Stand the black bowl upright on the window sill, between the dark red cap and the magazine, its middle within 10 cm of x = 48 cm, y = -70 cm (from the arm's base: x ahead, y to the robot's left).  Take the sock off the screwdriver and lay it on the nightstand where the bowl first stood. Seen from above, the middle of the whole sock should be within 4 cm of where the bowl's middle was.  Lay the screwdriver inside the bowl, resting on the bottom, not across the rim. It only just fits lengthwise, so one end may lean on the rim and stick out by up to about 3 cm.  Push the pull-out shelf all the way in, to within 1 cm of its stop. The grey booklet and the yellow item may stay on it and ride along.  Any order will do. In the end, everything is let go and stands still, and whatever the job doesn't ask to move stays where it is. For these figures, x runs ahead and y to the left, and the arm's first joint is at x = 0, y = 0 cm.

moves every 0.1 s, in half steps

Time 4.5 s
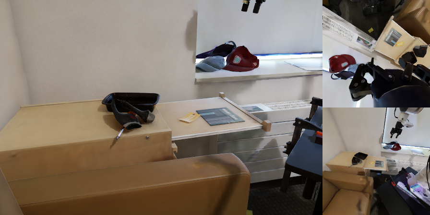C521 R590499505484598508428494431090e666398406

R479512493499506502500
R456526486497510501500
R420548474494520505493
R390568463494526506493
R367584457491532508489
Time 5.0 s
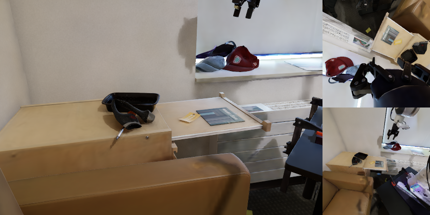C521 R579504501483598507422491438082e661398410

R357592454491536508495
R353596455489538509491
R350594458489538509495
R348592462489538509490
R348590464489538509495
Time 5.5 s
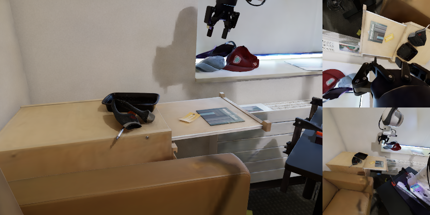C521 R553521491480598506411484456069e644401418

R346590463489540509490
R344592463487540508495
R343594465487538508492
R343596465487536506500
R348604468489536507491
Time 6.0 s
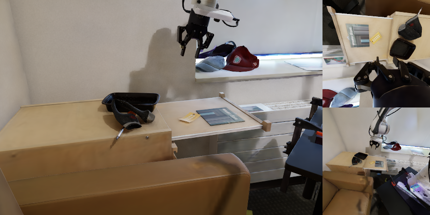C521 R529536482477597504405479476057e626409426

R350612469489536507495
R369618477487538508491
R383620486487538508495
R415606498487534506493
R437590505489528507500
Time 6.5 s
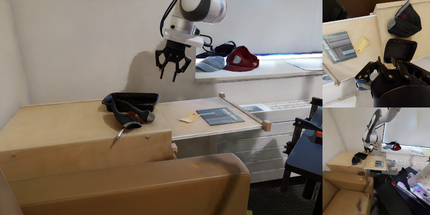C521 R507558476475597503403475500045e606425430

R460556508492520506500
R475526507496512505500
R484506503497508503500
R489496501497506503500
R492494498497504503500
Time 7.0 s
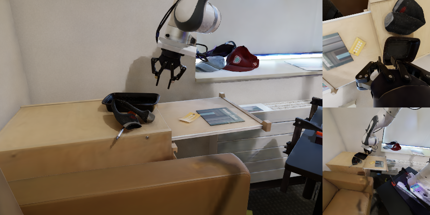C521 R503563478473596503404473505044e602431432

R497498497
R499500497
R501500498
hold
hold
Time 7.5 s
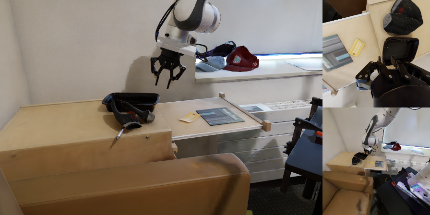C521 R503563477473596502404472507044e602431432

hold
hold
hold
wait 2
R494518498501502498500
R487538496
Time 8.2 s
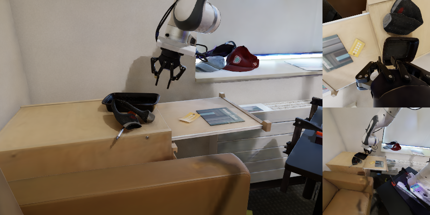C521 R503564477473596501404473508044e601431432

R480556496
R475564498502504501500
R473562500
R477546501
R476536503
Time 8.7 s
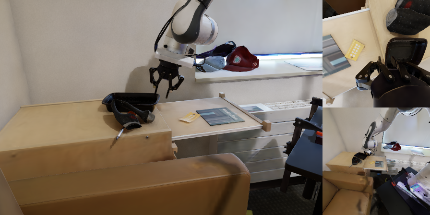C521 R501573476473596502404473508044e598438434

R478528503
R480522502
R483520501
R483520501
R483522501
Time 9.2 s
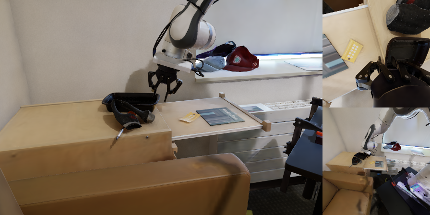C521 R500577477473596502404473508044e596441434

R483522501
R485520500
R487514500500504500460
R490510499500504500460
R490506499502504501460
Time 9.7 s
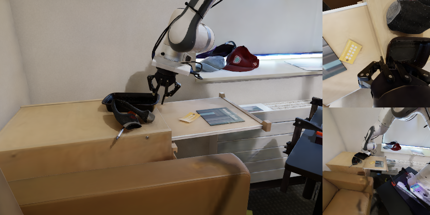C521 R499579477473596502404473508024e595443435

R490504499502502501471
R492502499502502501481
R492504498501502498488
R494504500501502498489
R496504501501502498489
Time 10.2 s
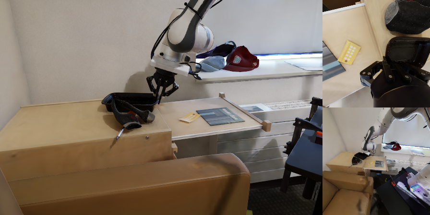C521 R497579476472596502404472509012e594444435

R501504503
R503502503
R505502504
R506504502
R506504502
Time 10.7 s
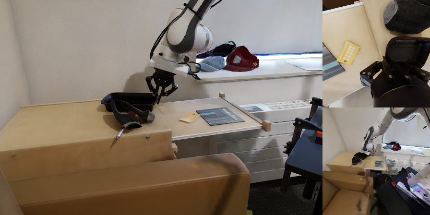C521 R497579477472596503404472509012e594444434

R506504500
R506502500
R506502500
R504502499
R505502497
R505502497
R503502497
R503502497
R509476505
R515450513
R541422524500504500490
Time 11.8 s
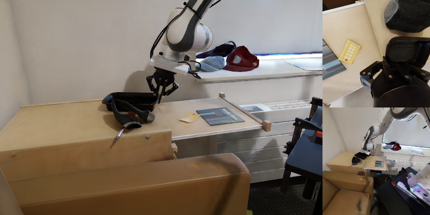C521 R498579478474596503404474510012e595443434

R564394531500506500490
R610392531498516499490
R650400525496524499490
R681416520496530499490
R697428515498532499490
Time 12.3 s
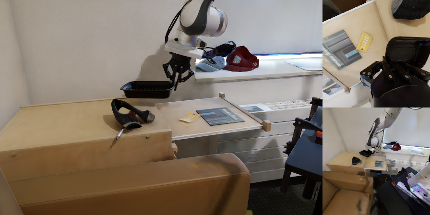C521 R515568486477597504405477520012e603431434

R699434513500534500490
R698436513501534503490
R693434513503534503490
R690434517505534504490
R686434524505534504490
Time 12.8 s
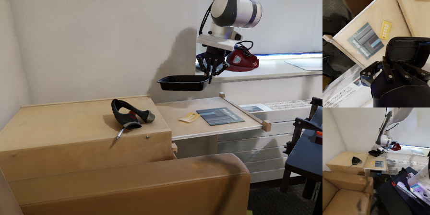C521 R554562492483598506412482544012e619415432

R682436529507534504490
R679438538507534504490
R676440548509534505490
R671444557509534505490
R666446566509534505490
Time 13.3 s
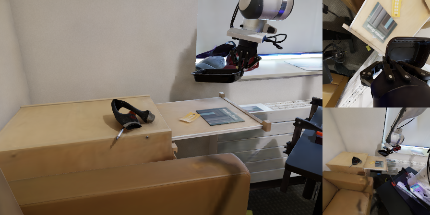C521 R588557502487599509425484564012e633407431

R659450574511534506490
R654454583511532506490
R649458592511532506490
R647462599511530504490
R640466608510530503490
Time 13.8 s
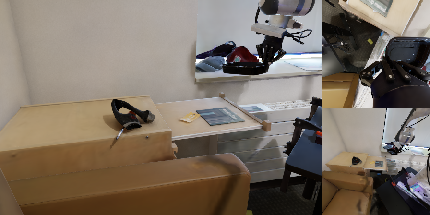C521 R617554515490598514441483579012e642405433

R632470618510530503490
R626474632510530503490
R623482642510530503490
R623490648508530501490
R624496651508530501490
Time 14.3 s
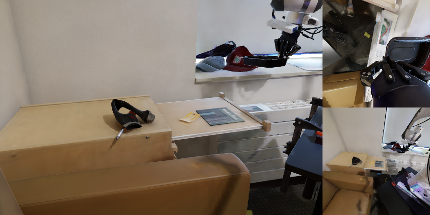C521 R645550537492598519463479591012e646408442

R625498655508528501490
R627498656508528501490
R622506657508526501490
R618512657508526501490
R596528646508526501490
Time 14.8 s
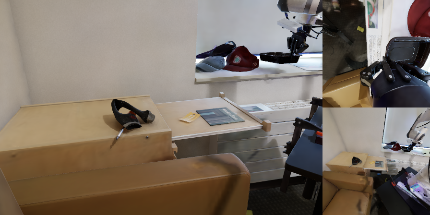C521 R667551559495597522480477595012e647417455

R576540636508526501490
R552554620508524501490
R535562608508522501490
R518558583508516501490
R508550566508510502490
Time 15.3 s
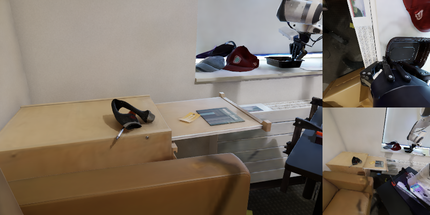C521 R679562576500597524494476597012e647432470

R502540547508506502490
R500530538508504502490
R501516530508502502490
R501510523508502502490
R500508519506502500490
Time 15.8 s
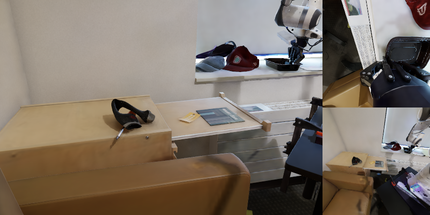C521 R680566580499597525496475597012e648437473

R499506516506500500490
R500506515506500500490
R500506515506500500490
R500504513
R501504509
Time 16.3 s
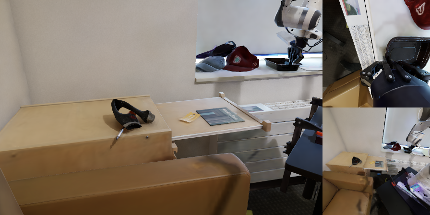C521 R679566581499596526497474596012e648437474

R500504506
R500504506
R501504504
R501504504
R501504504
R501504504502500501530
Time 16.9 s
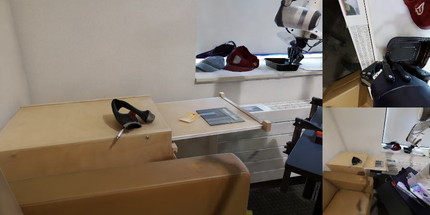C521 R679566581499596527497473596012e649437474

R501504503502500501530
R501504503502500501529
R502496507503498499519
R500488506503498499509
R498486506
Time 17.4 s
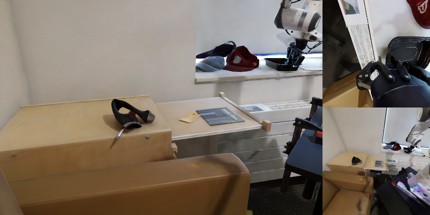C521 R680568581499596527497473596042e649439475

R499488502
R501492498
R499494496
R500494494
R500494494
R500494494
R500470485
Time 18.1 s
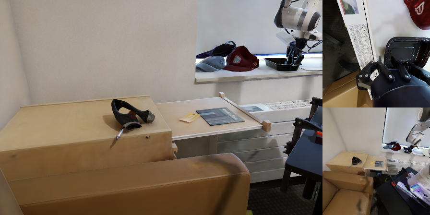C521 R679567583499596528496472596042e649437474

R501446477
R489426457496494499500
R473414435494486498500
R434450397488466498494
R405490369484448497494
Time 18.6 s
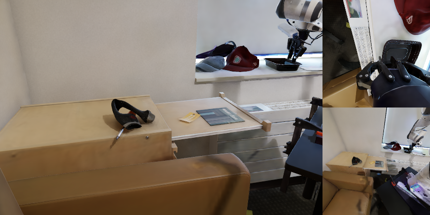C521 R678556579498596529491471595041e648430469

R386526350482436496491
R378544343483430495500
R380546348487428494492
R383544354491426495500
R386540357494426498492
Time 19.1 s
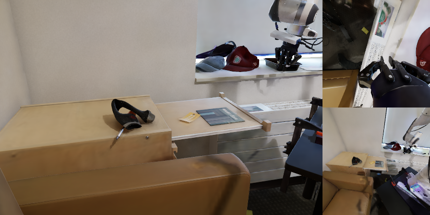C521 R652565552488598516448480583027e646421460

R389538360496426499495
R393536363497428501492
R393536367499428504500
R395538370500430506493
R396538372502432507500
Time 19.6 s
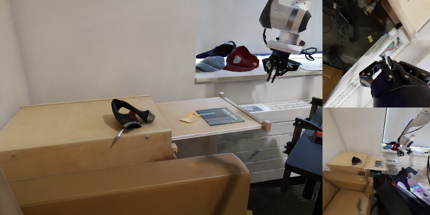C521 R629573527480598507416479549016e646418456

R395544376502436507493
R396548379502440507500
R394562386503438509492
R393576394505434512500
R403592417506432514500
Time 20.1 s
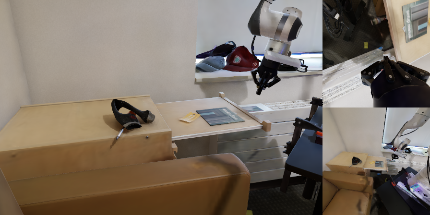C521 R607582503473596498404473508005e645420459

R411604436505434516500
R431598465504446514500
R442590490504460514500
R460566508503476509495
R472544514502488507514
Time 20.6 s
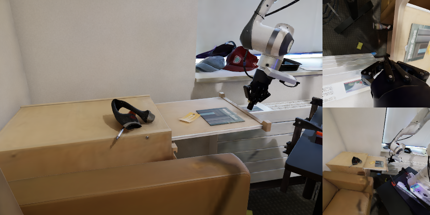C521 R597594494469595491408467479004e648432470

R484526518
R488514517
R491510514501502503491
R492510512499502502485
R493512508499502502489
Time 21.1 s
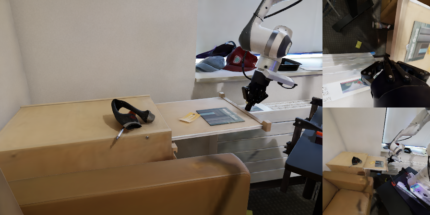C521 R596596496467594492409466476005e649435472

R496512505
R497508501
R498504499
hold
hold
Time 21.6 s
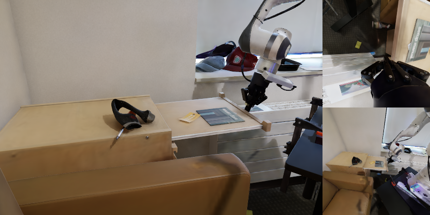C521 R595598497466594491409465477004e649437474

R500496500
R501496498
R503496499
R503496499
R503496499
R503496499
R503496499
R503496499
R503496499
R503496499
hold
R503498497
R503498497
R502500494
R501500496
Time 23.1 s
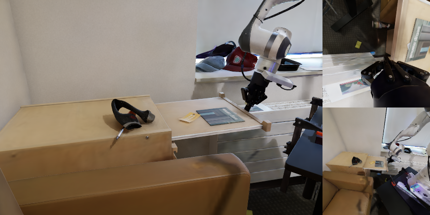C521 R595597497467594492409466477004e649436473

hold
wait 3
R484500497
R469502492
R438502484
R412502480
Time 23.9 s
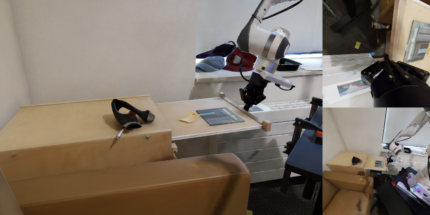C521 R593597495467594491409466477004e648436473

R387504479
R365506476
R353510474
R351514473
R352520476
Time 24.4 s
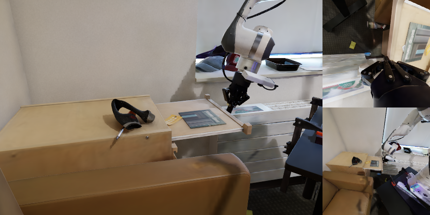C521 R571595489468594491409467475004e632437468

R356524477
R358526478
R358526478
R358526478
R356528477
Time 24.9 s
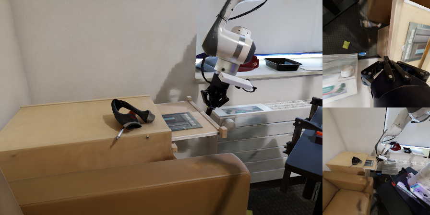C521 R548595483468594493409467476004e615440459

R357528475
R357530475
R357532475
R359532476
R372534480
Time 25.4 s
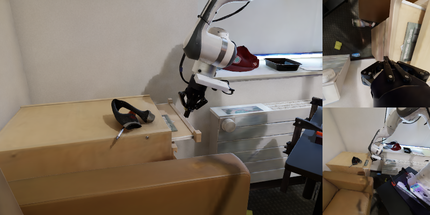C521 R525595477467594493409466477004e602444448

R388534483
R409536488
R425536493
R444536497
R456534501
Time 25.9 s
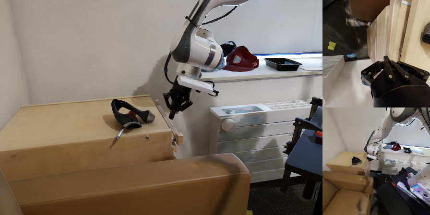C521 R511595474466594492409466477004e595449441

R464534501
R468534502
R470534501
R469534499
R475532500
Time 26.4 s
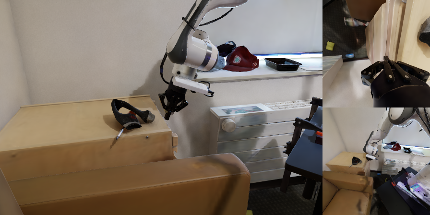C521 R507596474466594492409465477004e593451439

R481532500
R487532502
R487532502
R487532500
R487532500
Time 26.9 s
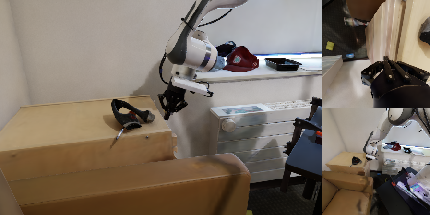C521 R506597474467594492409466477004e592452439

R485528500
R484524497
R484518497
R484516497
R484512497
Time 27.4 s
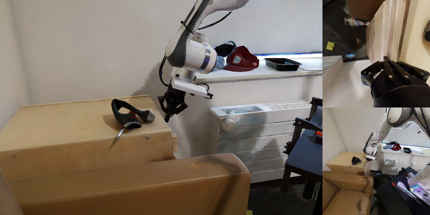C521 R506599474467594492409466477004e592454439

R485508495
R485506495
R485506495
R485506495
R506494502
R525484508
R533452508
R541422511
R537376503503490499514
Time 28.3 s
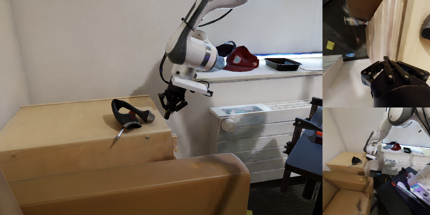C521 R507594476466594493409466478006e593450438

R533344496506482495509
R524322485513468492523
R518316476519460487514
R492342447524450485536
R468372423526444483525
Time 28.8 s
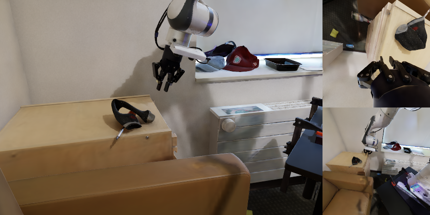C521 R502564474471596496416473453035e599433429

R442424400524444483539
R422464389524448483531
R413496399520454483535
R410512415519458485524
R421522443516466488521
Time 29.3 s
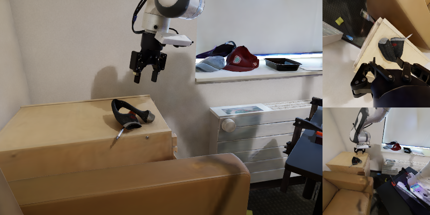C521 R487554451480598501433487427081e596431416

R433524466513472492511
R459522491508484494507
R477516507506490495500
R491512516503496497500
R497510516
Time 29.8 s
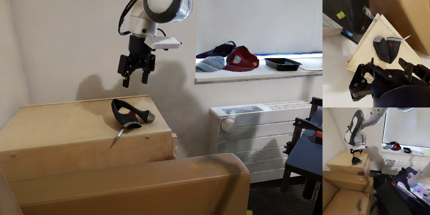C521 R480556447482598504439492421090e592437413

R501508511
R501508509
R502508507
R501506504
R499504502
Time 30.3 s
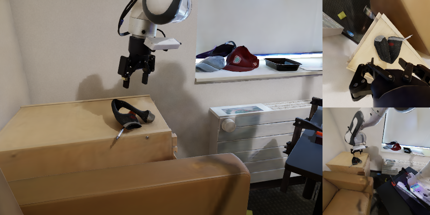C521 R480557449483599504439493421090e591438413

hold
hold
hold
hold
hold
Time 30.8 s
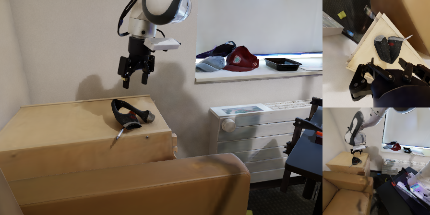C521 R480557449483599504440493420090e591439413

R496522501
R492546499498502499500
R485574500
R477590499497504501500
R475578498497504503500
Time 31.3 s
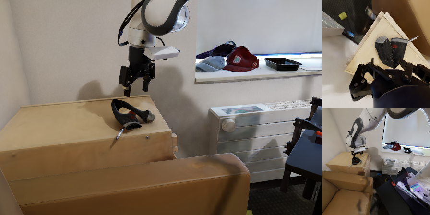C521 R480564449486599505440495420090e589443414

R471570499498506506500
R469560499498506508500
R472540495498506508500
R473536493498506508500
R475532494498506508500
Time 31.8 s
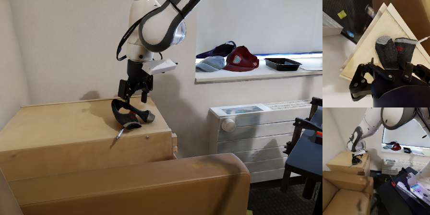C521 R479575450487599505441496420090e585452415

R477524493495506509500
R482516496495506509460
R487510502495508509460
R492504504496506507460
R494502505496506507460
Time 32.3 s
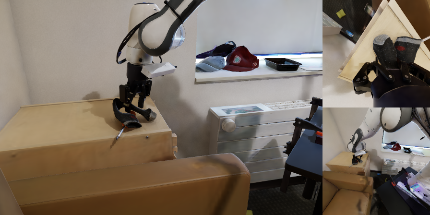C521 R478578451486599505440496420065e585454416

R499502504496506507460
R501504503496504507460
R503504503496504507460
R506504502496504507467
R505504497496502505477
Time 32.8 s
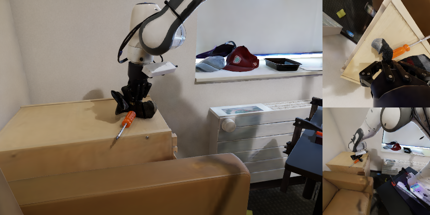C521 R478578454486599505439495421017e585454417

R505504491496502505483
R504504489496502505484
R504504489496502505485
R504504489496502505485
R504504489496502505490
R506504489496502505490
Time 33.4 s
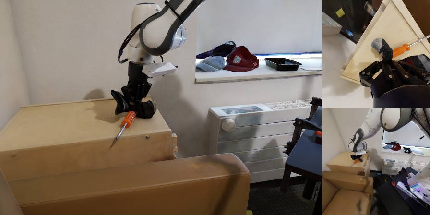C521 R478578454485599505439495421015e585454418

R507504490
R507504490
R507504490
R507504490
R507504490
